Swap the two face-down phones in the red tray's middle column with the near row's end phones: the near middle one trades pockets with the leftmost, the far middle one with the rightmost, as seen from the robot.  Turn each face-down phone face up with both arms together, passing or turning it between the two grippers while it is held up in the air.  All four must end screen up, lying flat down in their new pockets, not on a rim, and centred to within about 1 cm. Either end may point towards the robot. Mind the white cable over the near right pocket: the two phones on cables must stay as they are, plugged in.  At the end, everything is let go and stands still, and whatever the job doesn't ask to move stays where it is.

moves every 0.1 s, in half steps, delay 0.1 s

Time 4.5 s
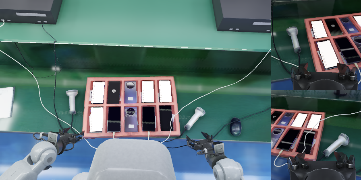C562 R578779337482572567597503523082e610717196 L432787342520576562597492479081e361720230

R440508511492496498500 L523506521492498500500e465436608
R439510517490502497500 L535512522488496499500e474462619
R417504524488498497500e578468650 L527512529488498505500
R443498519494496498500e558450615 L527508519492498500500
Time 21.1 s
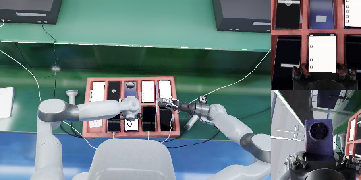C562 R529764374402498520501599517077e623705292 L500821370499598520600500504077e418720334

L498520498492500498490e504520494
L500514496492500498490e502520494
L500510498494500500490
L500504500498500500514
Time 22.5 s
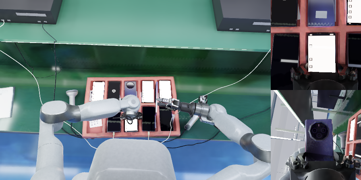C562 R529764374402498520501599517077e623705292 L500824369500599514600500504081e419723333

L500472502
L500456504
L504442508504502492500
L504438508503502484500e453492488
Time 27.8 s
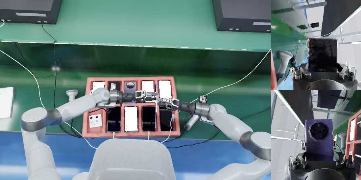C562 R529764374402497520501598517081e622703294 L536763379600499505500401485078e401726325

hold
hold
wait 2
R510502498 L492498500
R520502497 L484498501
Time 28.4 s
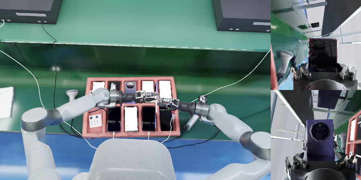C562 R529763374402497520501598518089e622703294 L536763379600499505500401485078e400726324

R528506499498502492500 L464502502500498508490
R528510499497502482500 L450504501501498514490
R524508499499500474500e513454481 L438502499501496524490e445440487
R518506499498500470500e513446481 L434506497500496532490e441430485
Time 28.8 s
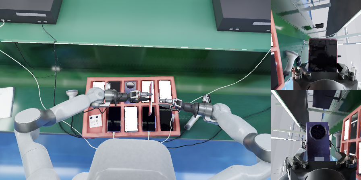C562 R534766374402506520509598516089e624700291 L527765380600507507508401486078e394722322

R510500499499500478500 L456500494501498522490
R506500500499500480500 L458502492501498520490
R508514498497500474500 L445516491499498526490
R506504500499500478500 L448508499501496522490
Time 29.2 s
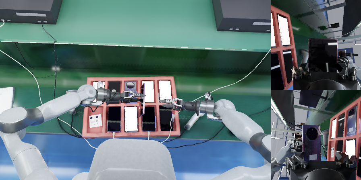C562 R536769374405525520528595514089e626693288 L516768379596526510527405487078e385712319

R506504500499500478492e500458496 L450508495501496522490e471452485
R506514498497500474492e496452500 L443518489499498526490e471448483
R502512498499500476494 L444516497501496524490
R498510498499498478500 L446518495501496522490
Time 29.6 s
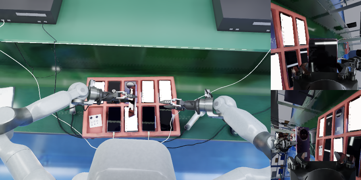C562 R538772374411542520544589511082e626686286 L504772379590542513544411488078e379704315

R500518496497498476500e492462506 L439524491499496526490
R498514498499500478500e487454513 L444520493499496524490
R496518496499498474500 L448520493501498524490
R498522494497498472500 L441526491501498526490e485466487
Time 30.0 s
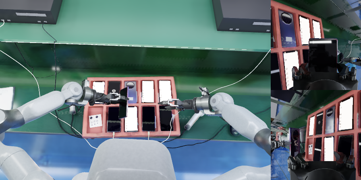C562 R539777373420556519559580510081e625680287 L492777378580557515559420490078e374698311

R494518496499498476500 L444524493499496524490e489466489
R494520494499498476500e471448529 L444526493499496524490
R494526494497500474500e462438540 L442532493501496526490
R496526494497498474500 L446530493501496524490
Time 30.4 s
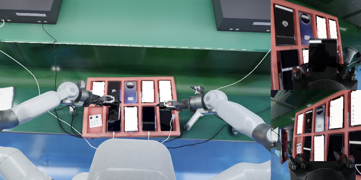C562 R539782373431570519572569507081e621673291 L479784376568571517573432492078e372693309

R494526494497496474500 L450530493501496524490
R494530494497498472500 L444534493499496528490
R490524495499498476500e450454543 L452530494499496524490e502476502
R490528493497498474500e442452547 L456530494501496524490e506476508
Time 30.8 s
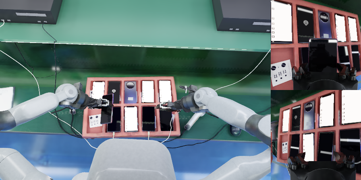C562 R539787372445582517584555506081e614665298 L468791375553583519585447495078e371691307

R496538490494498468500 L450538493502496530490
R490528493497496476500 L462532492499498524490
R490530491497496474500 L464534494499498524490
R490538493496498468500 L456542496500494532490
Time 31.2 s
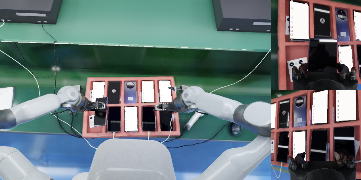C562 R539793371462591515592538504081e604658307 L458799374536591520593463498078e372688309

R484526493497496478500 L472530493499496522490
R484534491497496478500e460512538 L478530493499498522490
R490546493496500470500e456524546 L466540496500496532490
R482534491497498482500 L480532495499498522490
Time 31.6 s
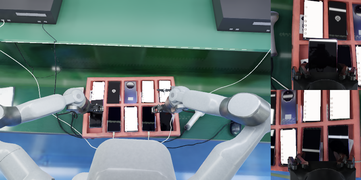C562 R538800370481597513598519503081e594657314 L451806373517596521598482502078e376687313

R480532491500496494500 L490524499501498512490
R490534495 L488524503501498512490
R490536491e522550507 L492524496499500512490
R490528495e532554502 L492518498500498508490e506520508
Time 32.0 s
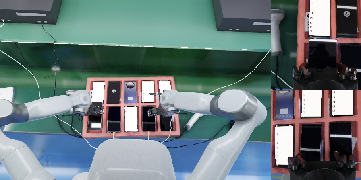C562 R536807369486598512599513505081e590662320 L448811372507598521600492503078e381688318

R490524495 L492516500500498506490e502520502
R494518496 L494512502500500506490
R496514498e518530499 L494506506
R494512498e522534495 L498504504502500504490
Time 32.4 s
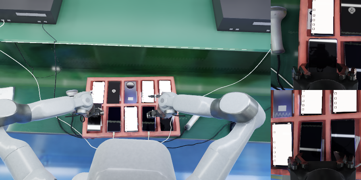C562 R535811368486598512599513505081e594669320 L447814372502598520600497504078e382691319

R494512496 L496506502
R496512498 L496508502500500504490
R496510500 L496508502
R496508500e518528495 L496506502500500504490e500516500
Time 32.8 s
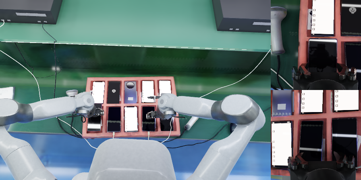C562 R534814367486598512599514505081e596673320 L447815372501598521600498504078e383691320

R496502500e518526493 L496504500e496516498
R496502498
L496498504
L496498504
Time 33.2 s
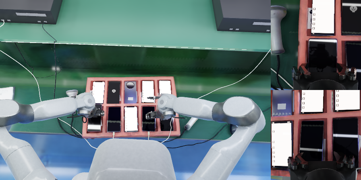C562 R533814367486598512599514505081e598676320 L447816372500598520600499504078e383693320

L496498504
L498498502
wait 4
R502516500 L500510500500498500490
R502532500 L500518500500494500490
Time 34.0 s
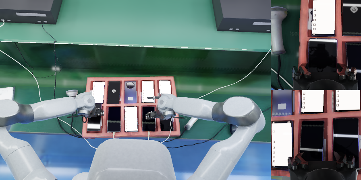C562 R533815367486598512599514505081e598677320 L446816372499598521600500504078e383693320

R500532498 L500522500
R500524496e510532498 L504522498
R494514498e512532495 L504518496e496520496
R484510497 L502514492e494520494
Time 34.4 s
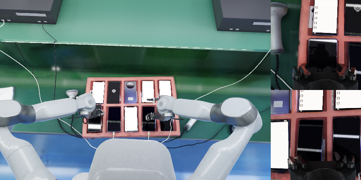C562 R534820368486598512599513505081e598681321 L446820372499598521600500507078e384696321

R488510499 L502516492498500498490
R494512500 L502518494494500498490
R496510500e510520496 L500518498492500498490
R498508498e514524493 L500518498490500501490
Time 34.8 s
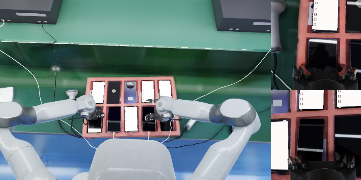C562 R533822368486598512599513505081e598684321 L446823371499598518600499506078e384699320

R504506498 L502512498492500500490
R510504498 L502506500
R512502497 L502504500498500500514
R514502497 L504502498
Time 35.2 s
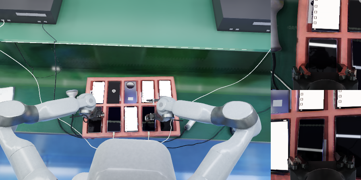C562 R533822368485598512599514505082e600687319 L446825371499599514600500506078e385700322

R512498497 L504496498e496506496
R508494498e513506489 L502490498500500500495e492504492
R510480501e515500487 L502474498500500498493
R510468507 L502462496498500498495
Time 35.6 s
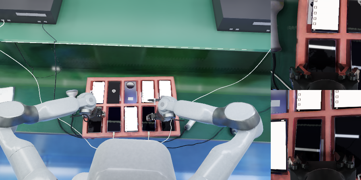C562 R535821368486598512599513505081e602687318 L446823371499599514600500507084e385700321

R529472529500502494500 L515454511502500500500
R546482546501502490500 L529454525
R538492542502500492500 L529468519504502500500
R538496534502500492500 L536476530e517510513
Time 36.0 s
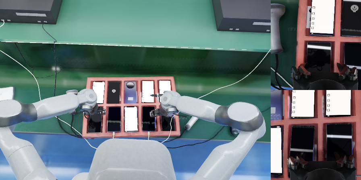C562 R541817373490599512599510504081e603685317 L449815373499599515600500507081e385697322

R542496536501500490500 L546482538e529520523
R544496540501500490500 L558482543504500498500
R536496534502500492500 L554488545
R527498527500500494500 L552494545
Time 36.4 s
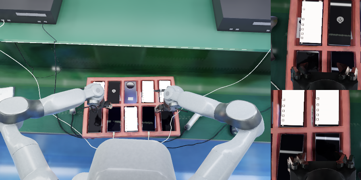C562 R549816380496599512600503505081e601684318 L459811381500598517600499506081e391699326

R523498521500500494500 L552496545502500502500
R513498513 L550498546e547534522
R504500502 L554500545e549540520
Re490486504 L554502545502500498500
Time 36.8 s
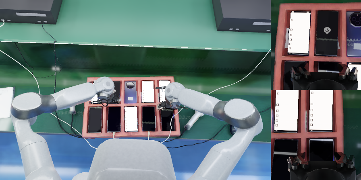C562 R553815383499599512600500504081e600683319 L470810390499598519600500505081e402702332

Re490484504 L552502547
L552506547
L552506545502498500500e561532515
L550508546e561538511
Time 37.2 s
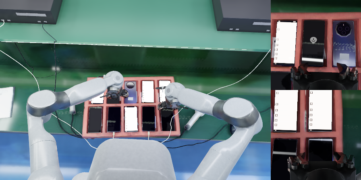C562 R553816383499599512600500504081e599682320 L481810399499598520600500505081e414706336

L552514543502500500500
L548512542
L525508529
L517512523
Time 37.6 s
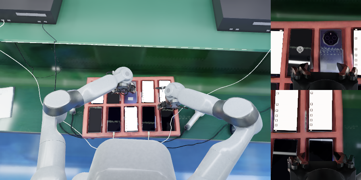C562 R553815383499599512600500504081e599682320 L491811407499598521600500504081e426711338

Re492488504 L519514523502498500500e534522500
Re490488504 L525514519e536522498
L519514513
L515510513
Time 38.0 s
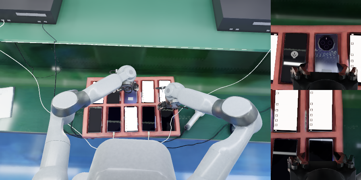C562 R553815383500599512600500505081e598681321 L495814412499597522600500505081e433714338

L510508509
L508506508
L506506506502500502500
L508508506
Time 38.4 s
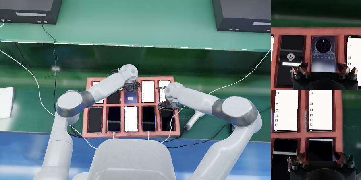C562 R553815383499599512600500505081e598680321 L497814414499597523600499505081e437715339

L510508503
L506508506
L502506504
L500506500
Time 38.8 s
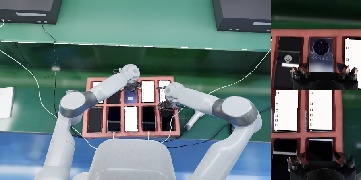C562 R553815383499599512600500505081e598680321 L499815415499597524600500505081e440715338

L500504498
L500504498
L500504498
L500504498
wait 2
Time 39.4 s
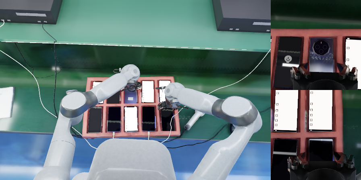C562 R553815383499599512600500505081e598680321 L499816415499597523600500505081e441716338

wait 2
R504516494 L500508498502502504500
R509530488500504500500 L500516496504502508500
R511532485 L502522492506502510500
R508526492 L502524492509504512500
R502514498500500500506 L504522492504502508500
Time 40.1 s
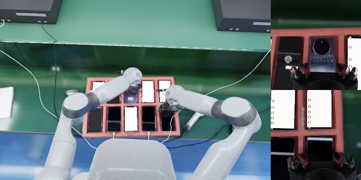C562 R554820382499599512600500503081e598682321 L498819415493596527600506504081e442717338

R502508500500500500506 L504520494
R502510500 L496514500500500500505
R502516500 L490512502500500500505
R502516500 L494510500500500494500
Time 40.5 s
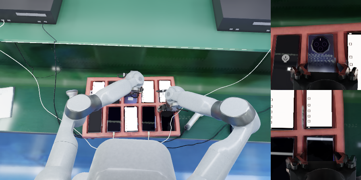C562 R554822382499599512600501503086e598684321 L499822414492596529600508503084e444719337

R502512500 L496512500499498486500
R500508500500500500493 L498510500499498488500
R500506500500500500493 L498508498500500494500
R500504500500500500495 L498508498500502498494
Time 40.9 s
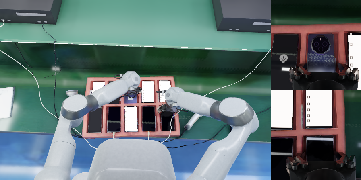C562 R554824382499599512600501503083e597685322 L499824414498596528600501503086e440719337

L500508496500502498494
R502502500500500500460 L500506496500500500495
R502502500500500500460 L500502496e500492502
R500500500500500500460 L500502496
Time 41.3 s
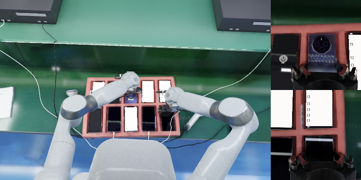C562 R554824382499599512600500503077e597685322 L499825414499596529600500503080e439720337

R500500500500500500460
R502500500500500500460
R500496502492500498490 L500502498500502500460
R500492502486500499490 L502502498500500500460
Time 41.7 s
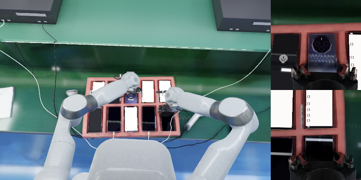C562 R554824381499599511600501503077e597685322 L499825414499596529600500502079e440719337

R498486506486500499490 L500500498500496500460
R496482506486500499490 L498500498500494500460
R496478504496500500490 L500494500506496500460
R496476500 L502488502512498499490
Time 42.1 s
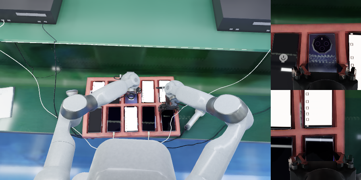C562 R554822381500600501600500502077e593684324 L499825414498595530600500505077e439719337

R498474502508498500490e511474489 L504482500516500499490
R499472514512500499490 L504476502518502501490
R491476520508500500490 L504470504510502501490
R485482525 L504466506
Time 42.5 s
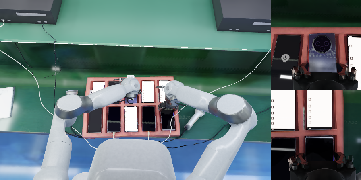C562 R554818382500600506600500503077e594681323 L498822414498592539600500505078e433718338

R478484531 L498448502502500494490
R474482533 L492430496503502488490
R468482534 L483430489503504476490e399484485
R464480536502498500490 L485438483502508466490e382494472
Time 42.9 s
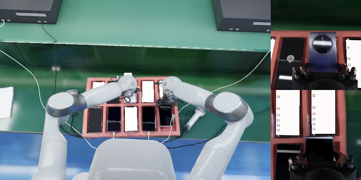C562 R550815388500600507600500502077e590681325 L497813413503592540600495503078e424714337

R458478538504498500490 L479442475500508460490
R456476538 L478442469500510460490
R454478538508500502490 L472440467500508462490
R454478538510498501490e488510507 L470440465502508462490
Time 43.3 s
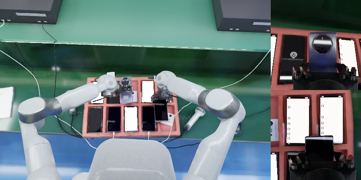C562 R542812395500600509600500502077e585681328 L491803407530587538595469498077e400712329

R456478532512498499490e494514504 L468442466502508462490
R451480530512500501490 L464446464500508462490
R467486518508498502490 L479462481501504478490
R467486518508498502490 L475464481503504478490
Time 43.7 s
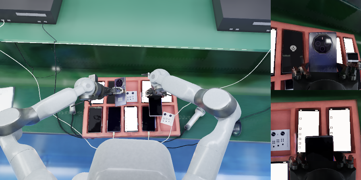C562 R535808401499599517600500503077e583682330 L484794400553577535584446493077e382711316

R461484526510500499490 L476448469502508468490
R467486520508498500490e498518504 L465466484501502478490e460482460
R465486520508498502490e502522502 L471464483501502476490e466482464
R461486522510500503490 L471450471502506468490
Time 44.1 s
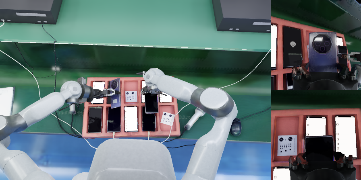C562 R529806405500597523600500504077e580683331 L480788393567566532572432489077e373710308

R469488516508500502490 L463470486503502480490
R463488516508498500490 L473470481501504478490
R457486524510500499490e486520507 L473452473500508466490
R445484529514498501490e484526509 L451456476500504462490
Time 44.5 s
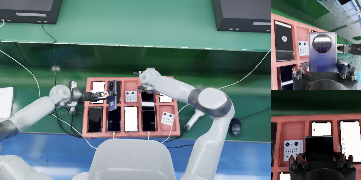C562 R523804409499596529600500503077e579686332 L475781386581552528557419486077e368709300

R441488525514500503490 L453460478500504464490e483492473
R445492521512500501490 L461462480500506464490e491494486
R441490523514498501490 L463464484502506464490
R465492516508498500490e488524505 L476480497501502480490
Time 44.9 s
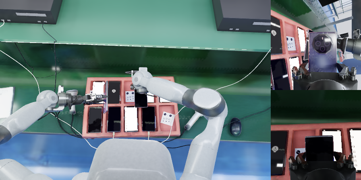C562 R512802414498592538600501503077e575689333 L468772380594527522531406484077e365709295

R468498510508498500490e492530502 L480490499499500482490
R467502514510500501490 L486476497503504476490
R466502510508500502490 L486484497503504478490e511500519
R474498505 L492488504501500488490e509488520
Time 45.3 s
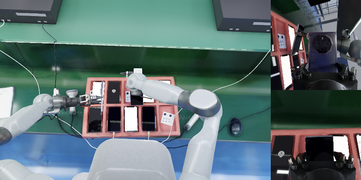C562 R506803417498590544600500504077e572694334 L464769377597512519515402484077e365712295

R482496507506500500490 L494490506502500492490
R482496509508500500490e496518500 L496482506503502488490
R480498505e496520500 L496486506503502488490
R482500501502500502490 L496492506501500490490
